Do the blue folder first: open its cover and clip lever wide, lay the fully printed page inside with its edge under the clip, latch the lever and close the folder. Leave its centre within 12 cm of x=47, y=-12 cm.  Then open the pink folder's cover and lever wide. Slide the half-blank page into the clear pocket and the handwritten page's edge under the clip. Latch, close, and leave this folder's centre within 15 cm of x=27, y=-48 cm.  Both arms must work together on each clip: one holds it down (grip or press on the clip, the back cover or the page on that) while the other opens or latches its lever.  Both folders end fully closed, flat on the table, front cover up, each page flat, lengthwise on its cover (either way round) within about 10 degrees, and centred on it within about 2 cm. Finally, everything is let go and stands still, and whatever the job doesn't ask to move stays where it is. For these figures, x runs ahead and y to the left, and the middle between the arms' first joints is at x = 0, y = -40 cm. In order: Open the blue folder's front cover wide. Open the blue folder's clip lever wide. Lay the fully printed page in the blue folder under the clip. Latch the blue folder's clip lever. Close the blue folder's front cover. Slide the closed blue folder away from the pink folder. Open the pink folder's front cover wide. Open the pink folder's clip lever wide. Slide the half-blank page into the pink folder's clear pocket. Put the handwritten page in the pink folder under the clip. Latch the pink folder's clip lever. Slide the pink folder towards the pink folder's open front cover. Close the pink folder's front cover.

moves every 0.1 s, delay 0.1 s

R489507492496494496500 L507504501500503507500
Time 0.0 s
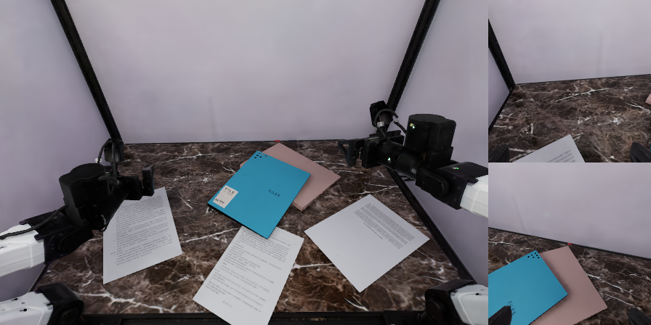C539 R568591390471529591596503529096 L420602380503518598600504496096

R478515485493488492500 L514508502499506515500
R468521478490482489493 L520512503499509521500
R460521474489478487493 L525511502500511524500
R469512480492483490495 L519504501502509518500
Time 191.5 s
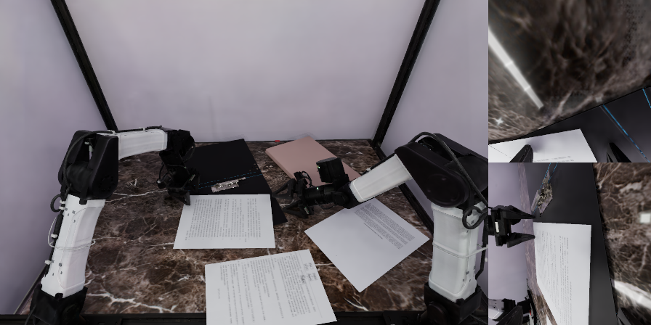C539 R519650386415548521549587497078 L447658401523597492531501595059

R486504458490495500500 L497534470486502506500
R486504459490495500500 L497534470485501505500
R485504459489494500500 L498533470485501505500
R486504460490494500500 L498533470485501505500
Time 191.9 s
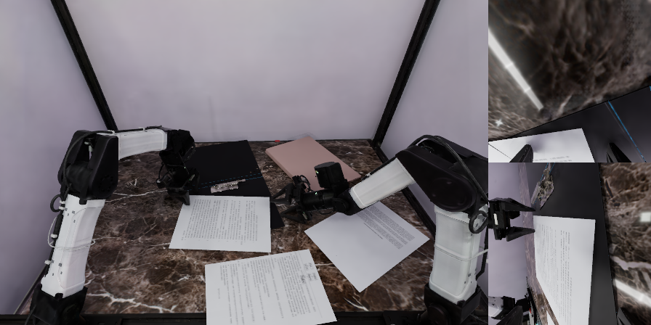C539 R517650381415548521548587497077 L447658401522597492531501595059

R486504461490495500500 L499534470485501505500
R487504462490495500500 L499533470485502504500
R488504464490495500500 L499533470485502504500
R489504465490495500500 L499533470485502504500
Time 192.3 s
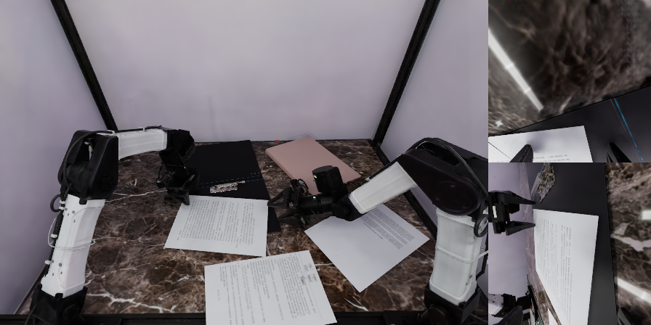C539 R515650377415548521548588496077 L446658401521597492530501595059

R489504465491495500500 L500533470485501504500
R489504465491494500500 L500533470485501504500
R490504467491494500500 L500533470485501504500
R491504470491494500500 L500533470485502504500
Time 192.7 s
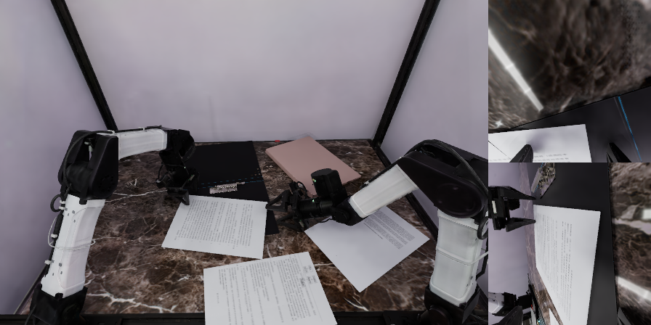C539 R513650375415548521548588496078 L446658401521597492530501595059

R493504472491494499500 L500533470485502504500
R493504473491494499500 L500533470485502504500
R493504473491494499500 L500533470485501504500
R493504473491494499500 L500533470485501504500
R493504473491494499500 L500533470485501504500
R493504473491494499500 L500533470485502504500
R493504473491494499500 L500533470485502504500
R493504473491494499500 L500533470485502504500
R493504473491494499500 L500533470485501504500
R500500485491494499500 L500533470485501504500
R507496496491494499500 L500533470485501504500
R502485499491494499500 L500533470485502504500
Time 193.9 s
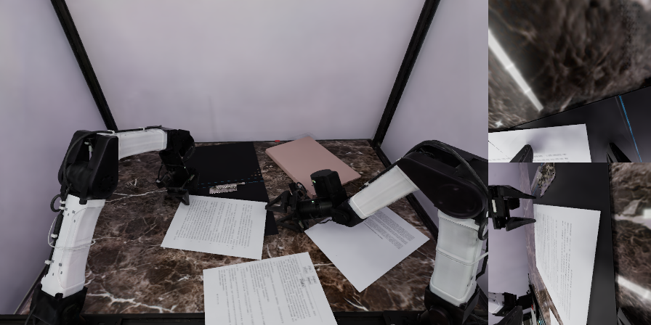C539 R513650374415548521548588495078 L446658401521597492530501595059

R497473500492494500500 L500533470485502504500
R481474502495497499500 L500533470485502504500
R467475505498499499500 L500533470485501504500
R467475506 L500533470485501504500
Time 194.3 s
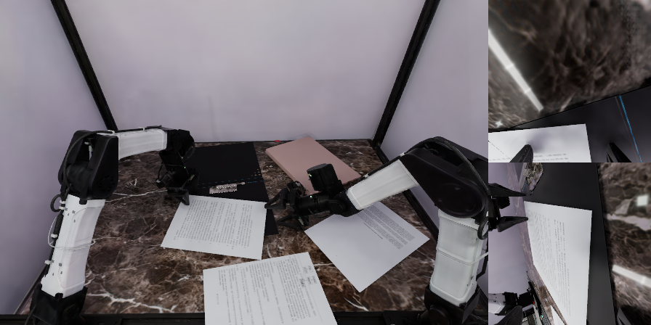C539 R512650375417553515552585488078 L446658401521597492530501595059

R459479508501502501500 L500533470485501504500
R459486510499504499500 L500533470485502504500
R465486511499505500500 L500533470485502504500
R471487510501503502500 L500533470485502504500
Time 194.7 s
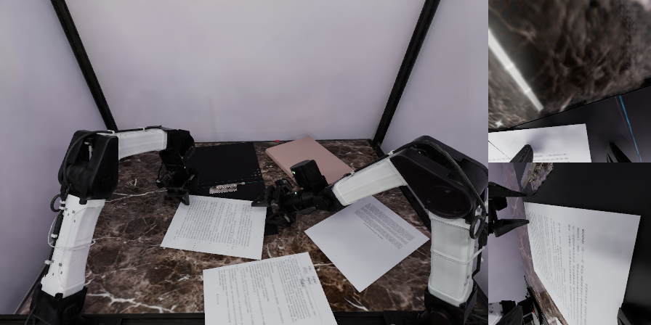C539 R503650377420558515556582487078 L446658401521597492530501595059

R475487507503502504500 L501533470485501503500
R478493505503500505500 L500533470485501504500
R481498502503499505500 L500533470485501504500
R484501500502498505500 L501533470485502503500
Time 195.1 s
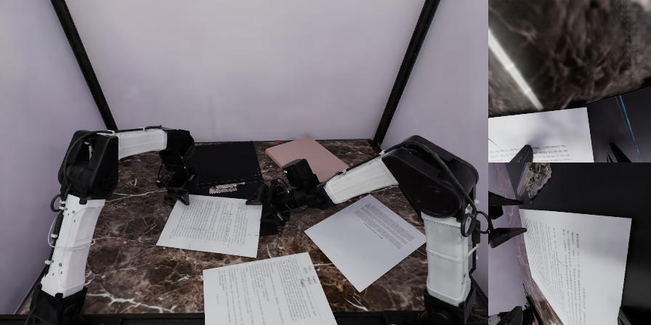C539 R499650379421559517557581485078 L446658401521597492530501595059

R488506497501498504500 L501533470485502503500
R491506500500498503500 L500533470485502504500
R495506502 L500533470485501504500
R499506505 L501533470485501504500
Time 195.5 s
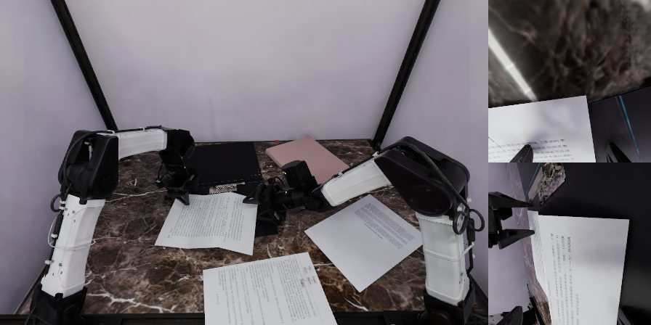C539 R497650381418554519553584489078 L446658401521597492530501595059

R502507508497499498500 L501533470485501504500
R504507511497500498500 L500533470485502504500
R506507512497500498500 L500533470485502503500
R507507514497500497500 L501533470485502503500
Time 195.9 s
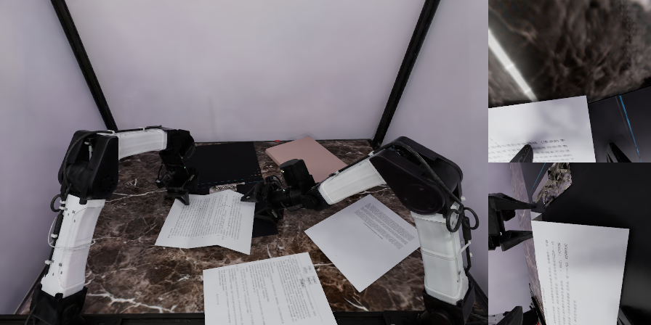C539 R495650383417552518551585489078 L446658401521597492530501595059

R508507516497500497500 L501533470485501504500
R508507518497501497500 L501533470485501504500
R509507518497501497500 L501533470485501504500
R509507513498501496500 L500533470485502503500
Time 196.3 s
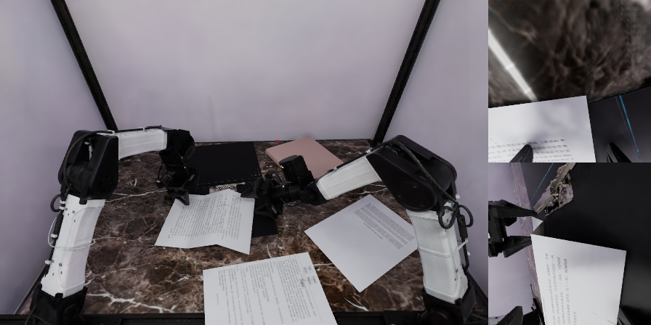C539 R495650387416552517551585489078 L446658401521597492530501595059

R509507512498501496500 L500533470485502503500
R508507511498501496500 L501533470485502503500
R508507513498501497500 L500533470485501504500
R508507514498501497500 L501533470485501504500
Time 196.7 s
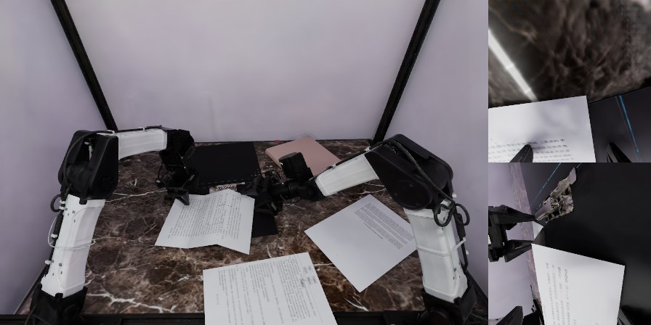C539 R495650390416552516551585489078 L446658401521597492530501595059

R509507513498502497500 L501533470485501504500
R509507513498502496500 L500533470485502503500
R508507511498502496500 L500533470485502504500
R508507509498502496500 L501533470485502504500
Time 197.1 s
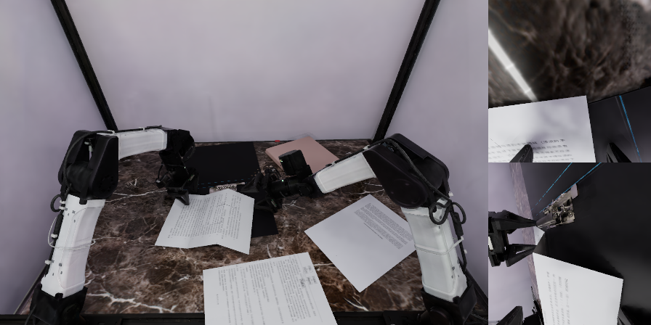C539 R496650392416552516551585489078 L446658401521597492530501595059

R508507506498502497500 L501533470485501504500
R508507504498502497500 L500533470485501503500
R508507504498502497500 L500533470485501503500
R508507504498502497500 L501533470485502503500
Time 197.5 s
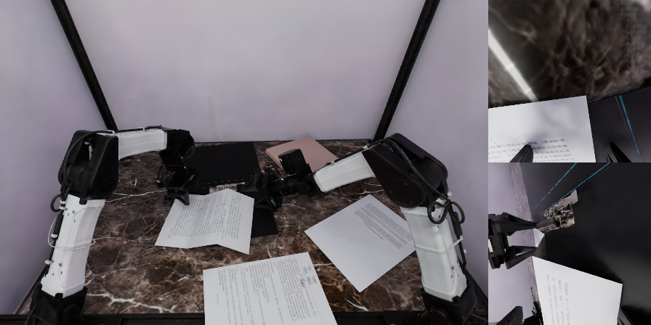C539 R496650393416553516551585489078 L446658401521597492530501595059

R508507504498502497500 L500533470485502504500
R507507503498501497500 L501533470485502504500
R506506502498501498500 L500533470485501504500
R505506501498501498500 L500533470485501504500
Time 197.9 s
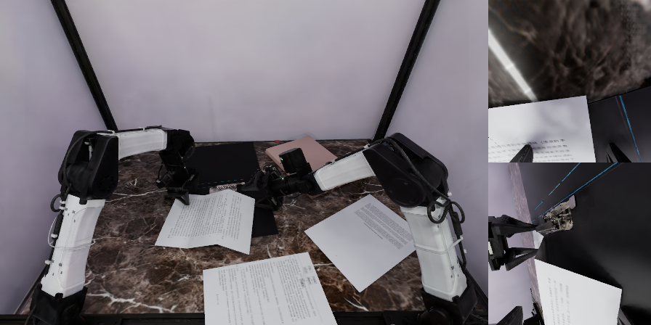C539 R496650394417553517552585489078 L446658401521597492530501595059

R505506500 L500533470485501504500
R504506499 L500533470485502504500
R504506499 L500533470485502504500
R504506499 L500533470485502504500
R504506499 L500533470485501504500
R508499501 L500533470485501504500
R512492502 L500533470485501504500
R516485498 L500533470486502504500
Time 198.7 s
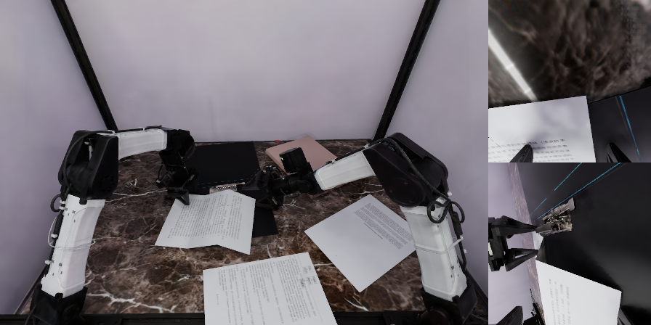C539 R497650395417553517552585488078 L446658401521597492530501595059

R517479493 L500533470486502504500
R517473484 L500533470485502504500
R514468475 L500533470485501504500
R510462470501498502500 L500533470486501504500
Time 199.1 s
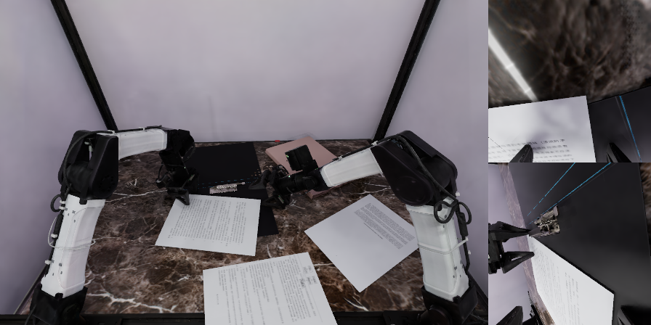C539 R503650394420558517555582484078 L446658401521597492530501595059

R506456470503497504500 L500533470486501504500
R499456479505497506500 L500533470486502504500
R492456488507496508500 L500533470486502504500
R486456496509496510500 L500533470486502504500
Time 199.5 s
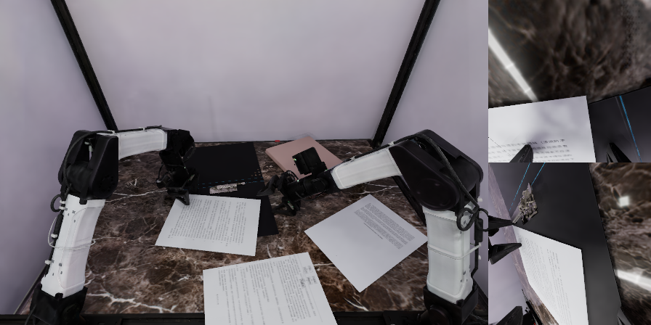C539 R510650387424564515560577478078 L446658401521597492530501595059

R485458497509496510500 L500533470486502504500
R484457498509495511500 L500533470486501504500
R484457498509495511500 L500533470486501504500
R485458499509496511500 L500533470486502504500
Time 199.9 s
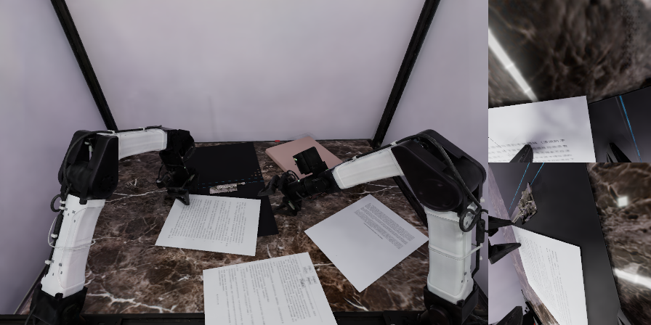C539 R510649387425564516560577478078 L446658401521597492530501595059

R486463499508496510500 L500533470486502504500
R488474498506497507500 L500533470486502504500
R492488499503498504500 L500533470486502504500
R497499499 L500533470486501504500
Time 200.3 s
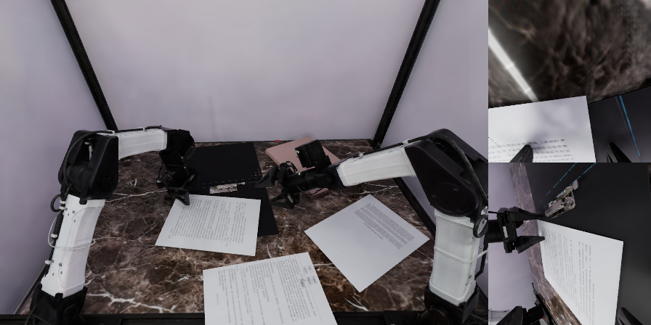C539 R507639387419556518554583487078 L446658401521597492530501595059

R500503500 L500533470486501504500
R501505501 L500533470486502504500
R502505501 L500533470486502504500
R502505501 L500533470486502504500
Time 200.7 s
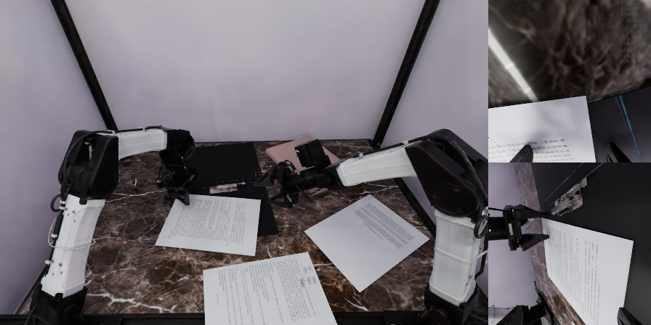C539 R506638386418555518553584488078 L446658401521597492530501595059

R502505500 L500533470485502504500
R502505500 L500533470486501504500
R501505500 L500533470486501504500
R501505500 L500533470485501504500
R501504501 L499533470486502504500
R501504501 L500533470486502504500
R501504501 L500533470486502504500
R501504501 L500533470486501504500
R501504501 L500533470486501504500
R501504501 L500533470486502504500
R487506496 L500533470486502504500
R472507493 L500533470485502504500
R470505492 L500533470486502504500
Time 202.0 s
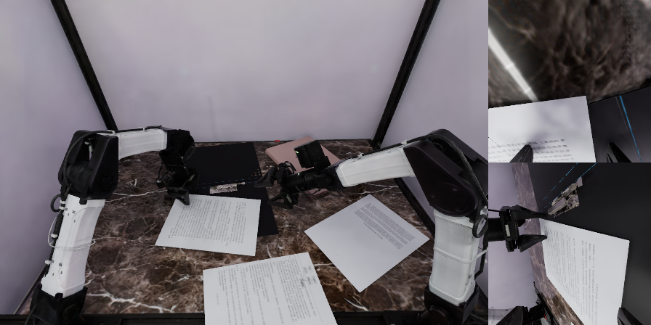C539 R505640386419556517554583486078 L446658401521597492530501595059

R461500492 L500533470486501504500
R460491499504501503500 L500533470486501504500
R464486505505502504500 L500533470485502504500
R467490505505502504500 L500533470486502504500
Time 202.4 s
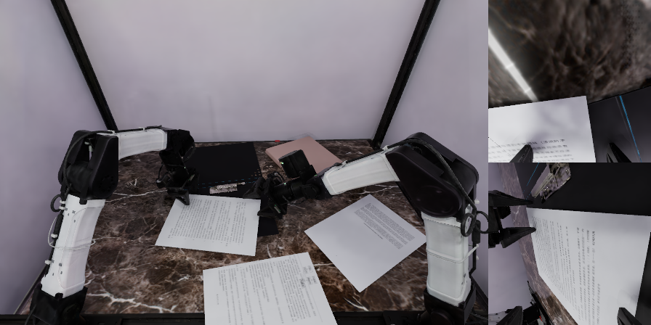C539 R496645381421559514557581484078 L446658401521597492530501595059

R474496504504502504500 L500533470486502504500
R481496506504502504500 L500533470485501504500
R486498507504501504500 L500533470486501504500
R489496508505501504500 L500533470486502504500
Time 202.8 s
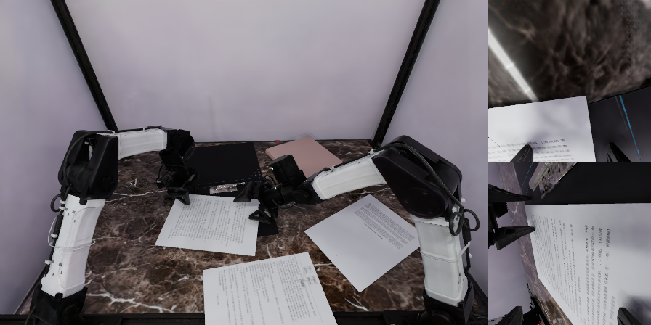C539 R491648379421559515557580483078 L446658401521597492530501595059

R490496508505501504500 L500533470486502504500
R491497507504500504500 L500533470485502504500
R493498505504500504500 L500533470486501504500
R494499503503500503500 L500533470486501504500
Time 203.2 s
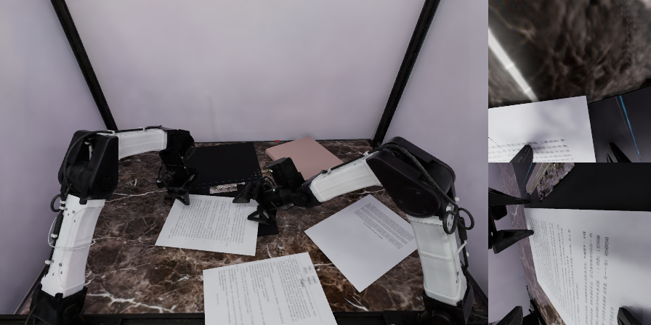C539 R490650381420558516556582484078 L446658401521597492530501595059

R495502502502500502500 L500533470485502504500
R497505500 L500533470486502504500
R498506499 L500533470486502504500
R498506499 L500533470486501504500
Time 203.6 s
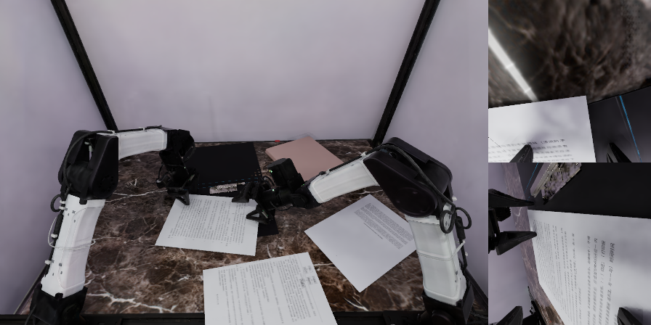C539 R489650382419556517554583486078 L446658401521597492530501595059

R499506498 L500533470485501504500
R499505498 L500533470485502504500
R500505497 L500533470486502504500
R500505497 L500533470486502504500
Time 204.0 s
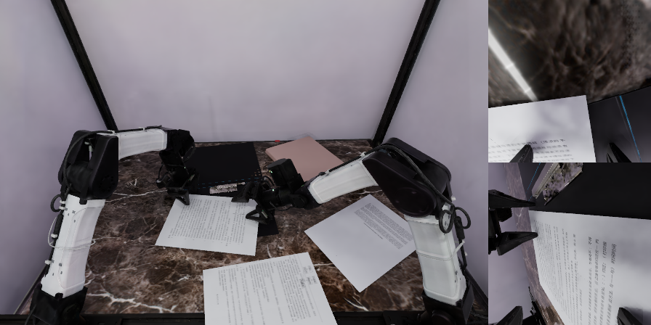C539 R488650382419555518554583486078 L446658401521597492530501595059

R500505498 L500533470486501504500
R500505498 L500533470486501504500
R500505497 L500533470486502504500
R501505497 L500533470486502504500
